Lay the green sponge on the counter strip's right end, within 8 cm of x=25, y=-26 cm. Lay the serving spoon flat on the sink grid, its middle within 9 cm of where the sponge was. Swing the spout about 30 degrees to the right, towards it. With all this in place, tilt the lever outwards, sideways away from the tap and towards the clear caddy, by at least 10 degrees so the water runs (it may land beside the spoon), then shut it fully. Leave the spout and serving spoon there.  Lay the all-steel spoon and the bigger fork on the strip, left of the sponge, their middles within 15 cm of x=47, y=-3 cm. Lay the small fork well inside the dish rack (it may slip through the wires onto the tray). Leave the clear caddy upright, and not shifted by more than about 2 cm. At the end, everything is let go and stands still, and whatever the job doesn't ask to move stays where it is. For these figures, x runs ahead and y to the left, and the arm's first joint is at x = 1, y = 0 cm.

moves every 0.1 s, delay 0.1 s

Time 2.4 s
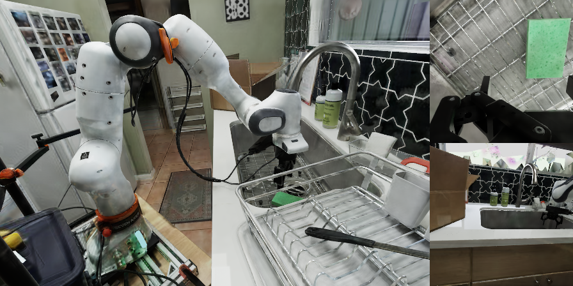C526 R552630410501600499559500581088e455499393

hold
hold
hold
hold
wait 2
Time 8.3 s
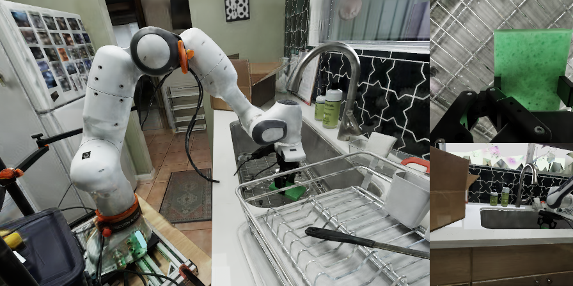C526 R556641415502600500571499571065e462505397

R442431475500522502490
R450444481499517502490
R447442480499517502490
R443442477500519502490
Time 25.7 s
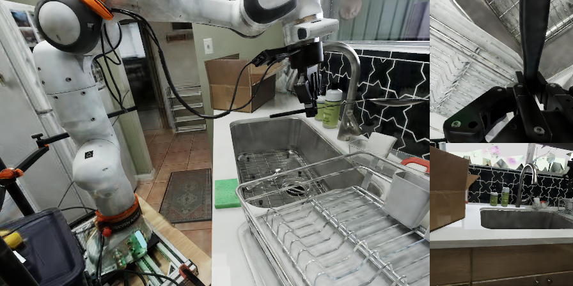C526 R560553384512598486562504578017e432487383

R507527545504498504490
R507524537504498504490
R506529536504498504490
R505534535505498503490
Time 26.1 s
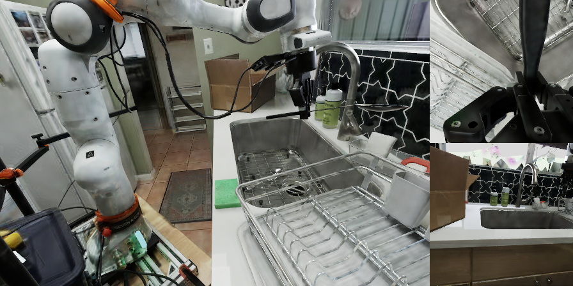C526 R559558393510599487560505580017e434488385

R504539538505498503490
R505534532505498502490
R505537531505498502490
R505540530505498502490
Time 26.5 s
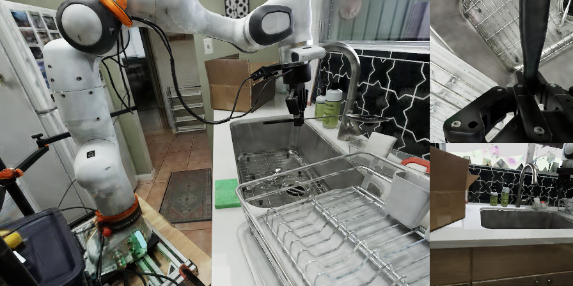C526 R558567402506599489558505581017e436489387

R503545531505498503490
R504538527505498502490
R504541526505498502490
R503543525506498502490
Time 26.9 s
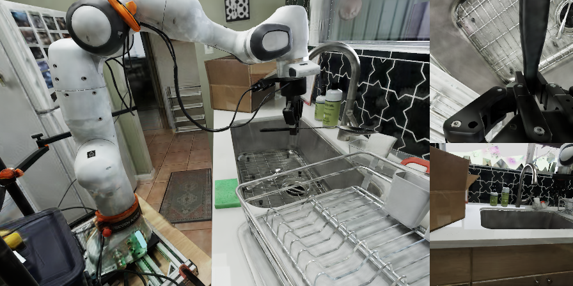C526 R557576408504599491556505583017e438490389

R502548526506498502490
R502540522505498502490
R502542521505497502490
R502544520505497502490
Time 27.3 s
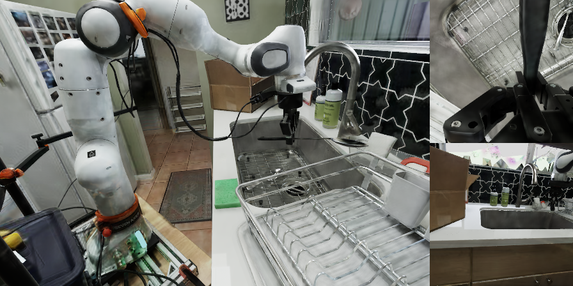C526 R556589413502600493555505583017e441491391

R501549521506497503490
R502541518505497503490
R502543517506497503490
R503545516506496502490
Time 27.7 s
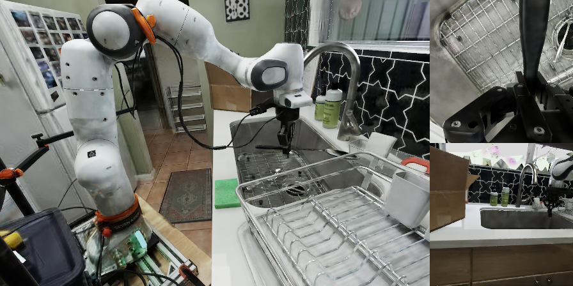C526 R554600417499600495553505584017e444493393

R501550517506496502490
R502543514505497502490
R501545513505497502490
R501547512505498502490
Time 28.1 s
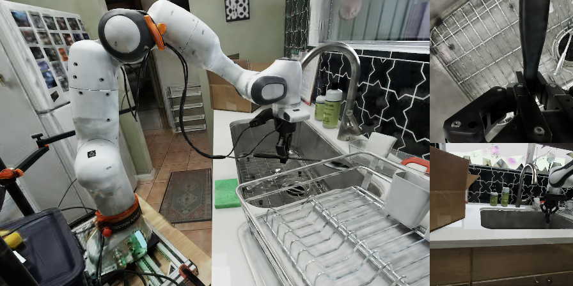C526 R553611420498600497551504586017e448496396

R501551512505498502490
R502543510505498501490
R502545509505499501490
R501547508504499500490
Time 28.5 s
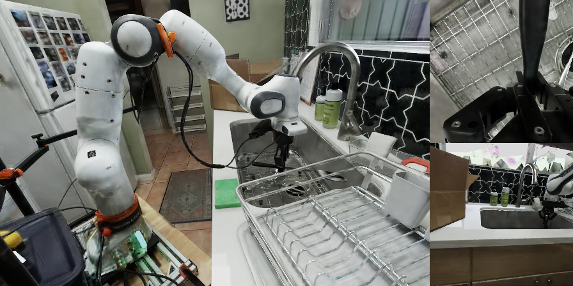C526 R551623422496600498549503587017e453499398

R499552507504499500490
R500544506504500500490
R500546505504500501490
R500548504504500501490
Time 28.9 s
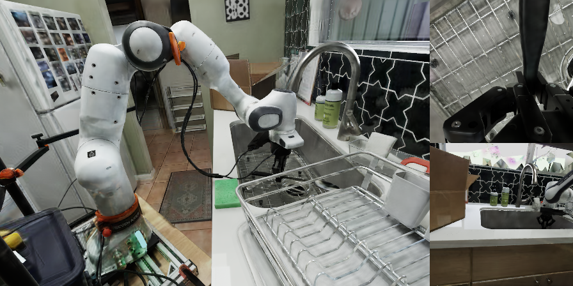C526 R550634423496600498549503587017e457502400

R500552503504500500490
R500544503504500500490
R501542503504500500490
R503538503504500500490
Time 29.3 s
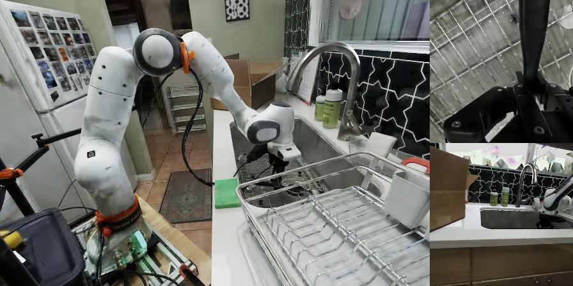C526 R548645423496600499549503587017e461506402

R504535503504500500490
R504532503503501501490
R504528503503501501490
R505524504504501501490
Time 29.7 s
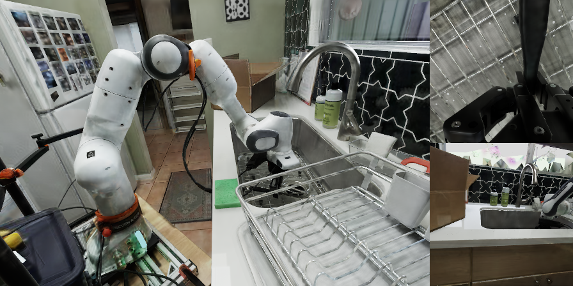C526 R547654423496600499548503587017e464510404

R507521504504501500490
R508520504504501500490
R509520504504500500490
R508521504504500500490
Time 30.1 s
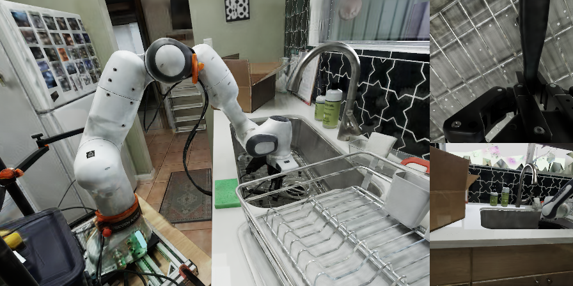C526 R547657422496600499549503587017e466512404

R508521504504500500490
R508518504504501500490
R508515504504501501490
R509512505504501501490
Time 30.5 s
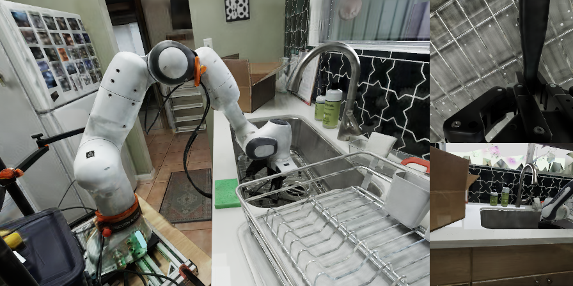C526 R547660422496600499548503587017e467513405

R509511505504501501490
R508510504504501501490
R507510504503501501490
R506510502
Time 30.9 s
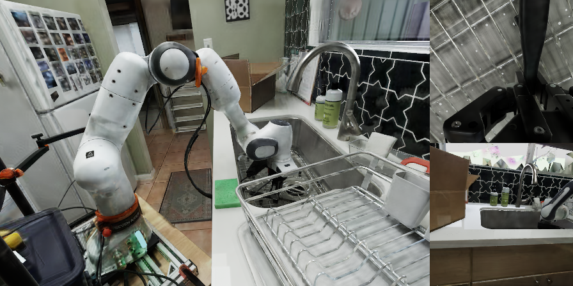C526 R548661423496600500549502587017e468514405

R504508502
R502504502
hold
R500498501
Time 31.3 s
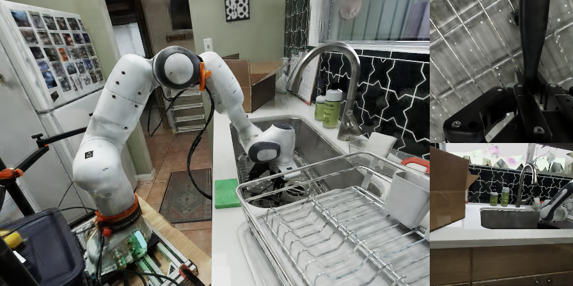C526 R549663423496600502549501587017e470516404

R499497500
R498498499
R497498499
R497498499
R497498499
R497498499
R497498499
R497498499
R497498499
R497498499
R497498499
R498498499
R498498499
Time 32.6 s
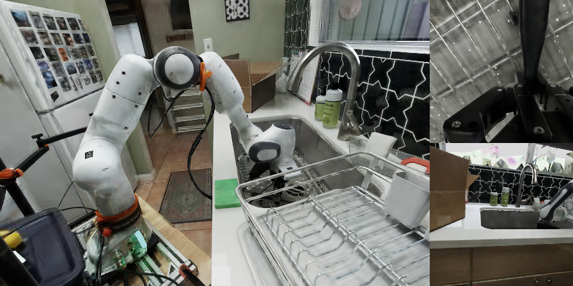C526 R549663424496600502549501587017e470516405

hold
hold
hold
hold
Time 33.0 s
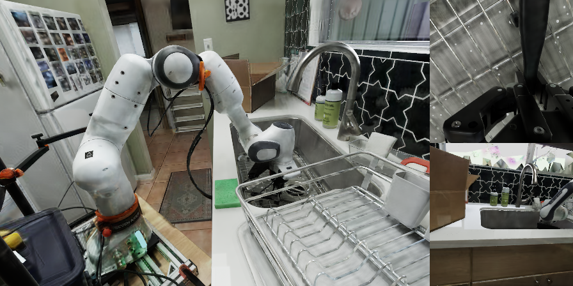C526 R549663424496600502549501587017e470516404

hold
R501500500500499500525
R501499500500499500525
R501483500500499500525
R501467500500500500518
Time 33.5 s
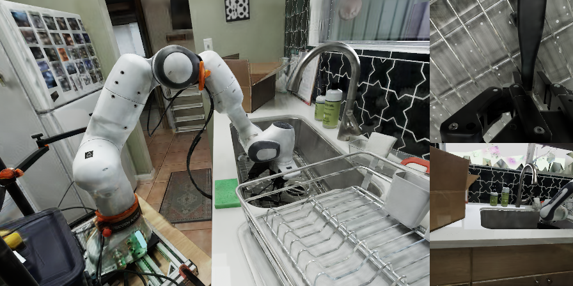C526 R549662424496600502549500587028e469515404

R500447501500500500509
R499434501
R498426503500496495500
R497424504500492491500
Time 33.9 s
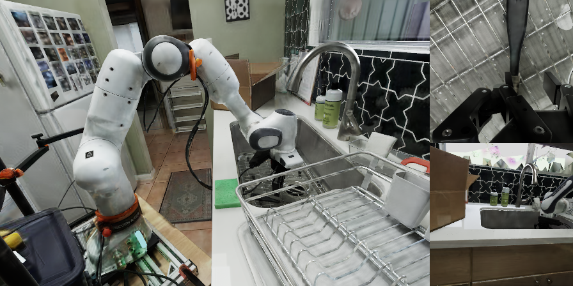C526 R550648425496600503549499587042e463508402

R495425506501489488500
R493427508501486486500
R494428509500485485500
R497429510500484483500
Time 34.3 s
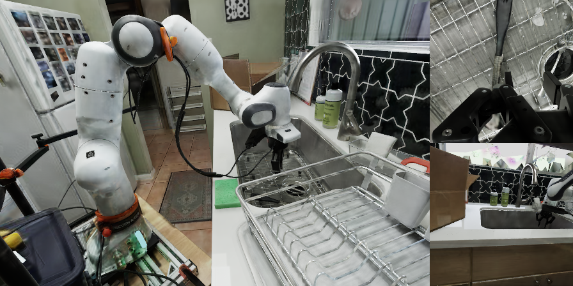C526 R551627428505600505541493591042e452498398

R500429512500484482500
R502429512500484482500
R504429513499485481509
R506429514499485481509
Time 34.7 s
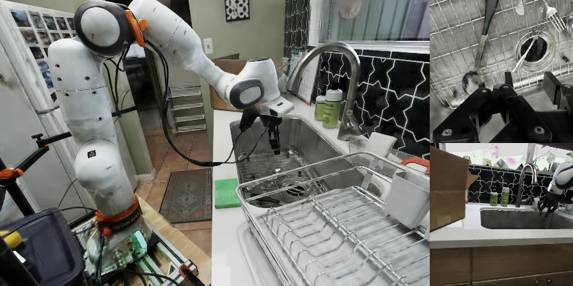C526 R550602432521597508523487596043e436490391

R507429516498485481511
R507429516497484481500
R509429517497484481508
R510429517496485481505
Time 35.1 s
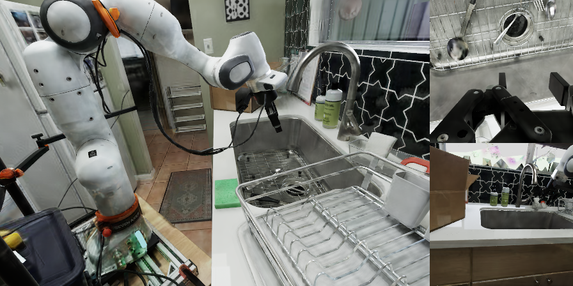C526 R552580436536593511507485599055e424486386

R512428517496485480509
R514427518495486480505
R518426518495486480508
R520425519494486480505
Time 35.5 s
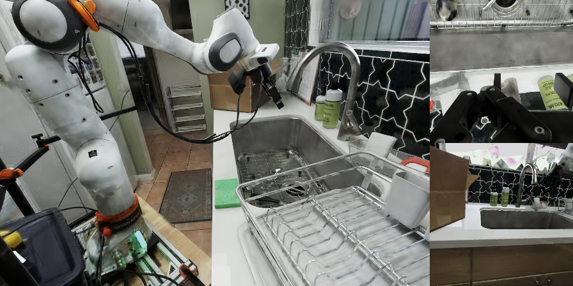C526 R553558440550585515491488599065e415485382

R523429519495489485500
R524433520496493489500
R526446519497496494500
R528456518497497497500
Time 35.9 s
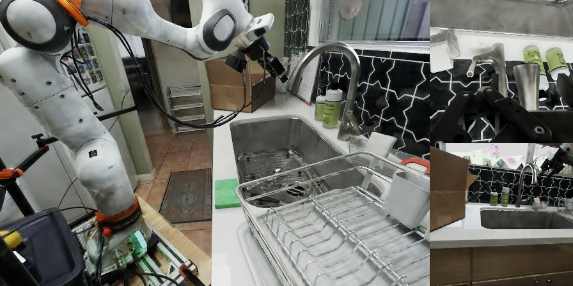C526 R556538444560578518480493598069e412485380

R526474515497498498500
R523488513498498499500
R519498512
R516501511
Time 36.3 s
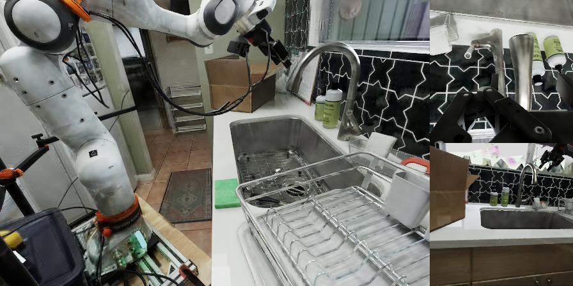C526 R559529445562577517479494598069e413485381

R514500510
R514499510
R512499509
R509499507
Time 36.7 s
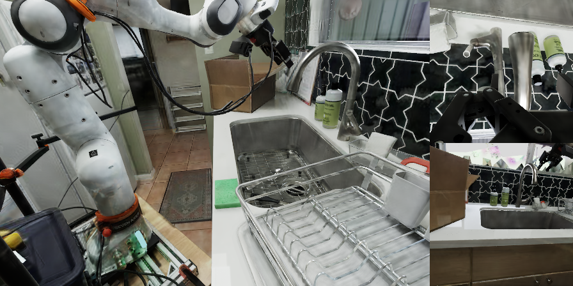C526 R561529446562577517479495598069e415485382

R505499505
R501499502
R498499500
R497499499
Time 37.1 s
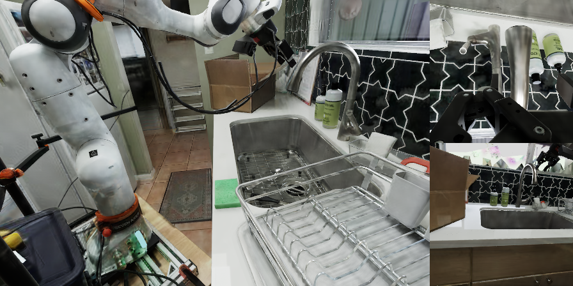C526 R564529448562577517478496597069e418485383

R497500498
R497500498
R497500498
R497500498
R497500498
R497500498
R497500498
R498501498
R498502499
R498502499
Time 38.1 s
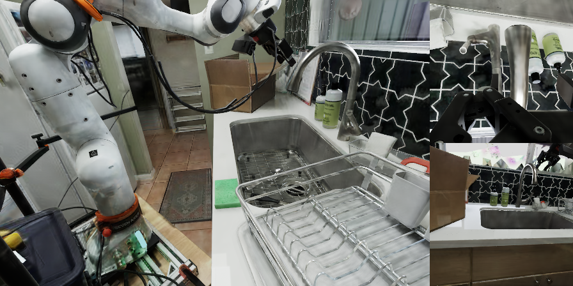C526 R563528448562577518478495597069e418485383

R499502499
hold
hold
hold
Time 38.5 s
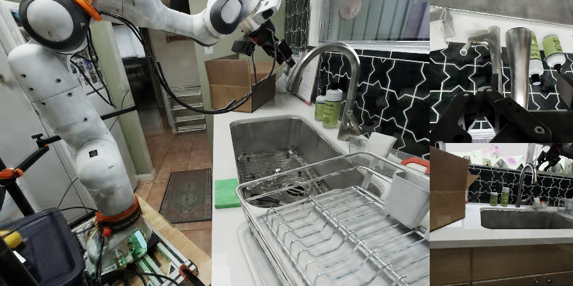C526 R563529448561577517478495597069e417485383

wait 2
R509510502
R517520504
R525529507
R531535510
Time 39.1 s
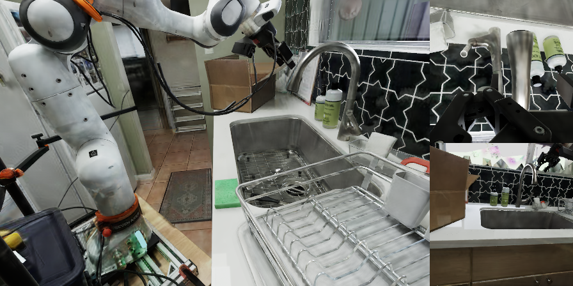C526 R563531448561577517478496597069e418485384

R532533510
R530529510
R523517507
R518507506
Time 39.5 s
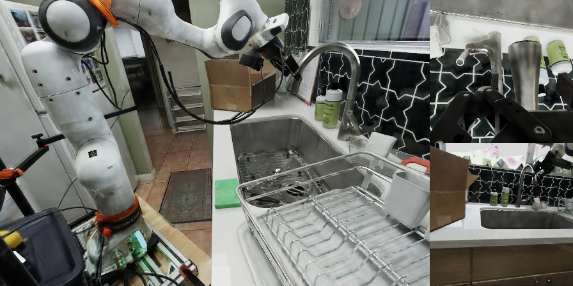C526 R569542449561578517478496597069e424486387

R514499505
R512495505
R511495504
R511497504
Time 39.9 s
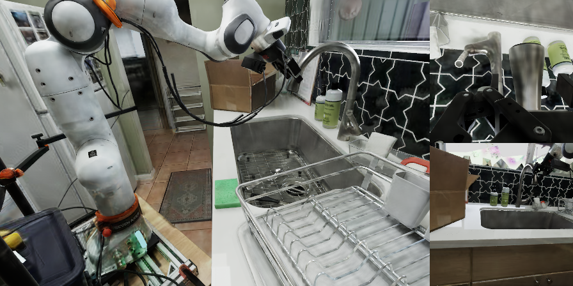C526 R570543450561577517478496597069e426486387

R510499504500499499460
R508500503500499499460
R505501502500500500460
R502500501500500500460
